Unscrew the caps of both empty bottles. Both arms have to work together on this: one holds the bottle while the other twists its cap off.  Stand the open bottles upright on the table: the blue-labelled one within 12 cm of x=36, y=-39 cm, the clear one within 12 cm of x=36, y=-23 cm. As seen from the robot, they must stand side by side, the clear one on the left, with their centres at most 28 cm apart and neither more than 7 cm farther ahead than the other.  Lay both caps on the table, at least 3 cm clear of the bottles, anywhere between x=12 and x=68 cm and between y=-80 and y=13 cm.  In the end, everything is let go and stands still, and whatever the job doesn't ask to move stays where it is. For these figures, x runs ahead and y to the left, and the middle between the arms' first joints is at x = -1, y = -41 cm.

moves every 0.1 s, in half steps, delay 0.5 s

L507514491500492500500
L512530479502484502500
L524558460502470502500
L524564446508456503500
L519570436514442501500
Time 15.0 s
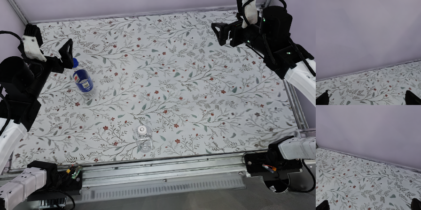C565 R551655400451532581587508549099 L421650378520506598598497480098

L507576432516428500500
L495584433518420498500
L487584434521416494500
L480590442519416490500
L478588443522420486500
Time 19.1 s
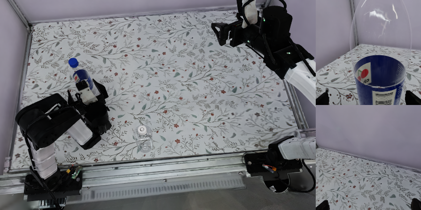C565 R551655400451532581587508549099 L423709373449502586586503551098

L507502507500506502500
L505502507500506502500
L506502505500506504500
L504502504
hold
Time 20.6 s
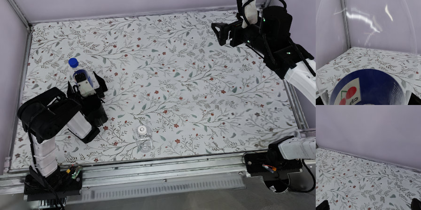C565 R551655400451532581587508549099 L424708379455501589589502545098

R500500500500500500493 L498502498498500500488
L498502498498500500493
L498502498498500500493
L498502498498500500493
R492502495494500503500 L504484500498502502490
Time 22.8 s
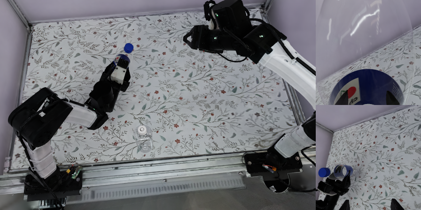C565 R520663384445568549582556514050 L468701393530506595585543471050

R496504496492512497500 L550484499517522506490
R500494498498508500500 L534478500514514501490
R500490498 L526472501514508498490
R498488498 L520468502513506495490
R498488498 L520466504513504495490
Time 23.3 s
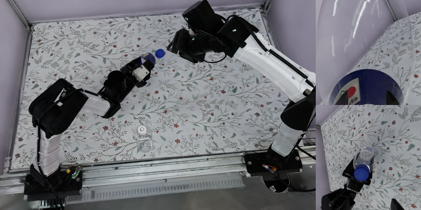C565 R511670379452579537582555488050 L488706397557507582565558450050

R498490498 L518468504513504495490
R498490498 L516470504511502495490
R498492500 L508480503509502495490
R500494500 L504488498504500496490
L504492498
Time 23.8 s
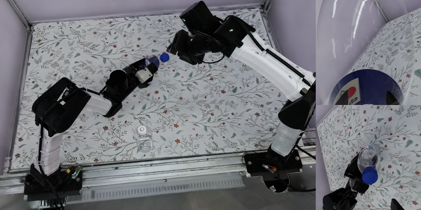C565 R511671379453580537582555485050 L490707396561507579560560448050

L502494498
L502496498
hold
hold
hold
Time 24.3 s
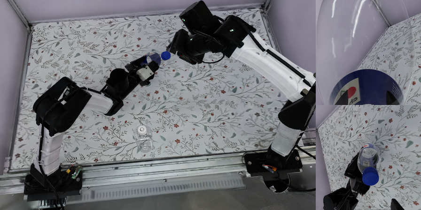C565 R511669379453580539582555485050 L492704397562503579561561450050

hold
R494510501
R489518505
R479536510
R470552515
R466560520 L500500500500500500504
R467562523
R474546521 L500500500500500500490
R480534516
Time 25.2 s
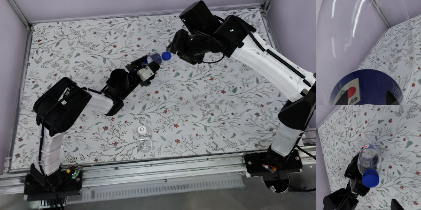C565 R510669379453580539582555485050 L492703397562502578561561450050

R487520511
R491516507 L500500500500500500504
R493516505 L500500500500500500490
R496518504 L500500500500500500493
R498518504 L500500500500500500493
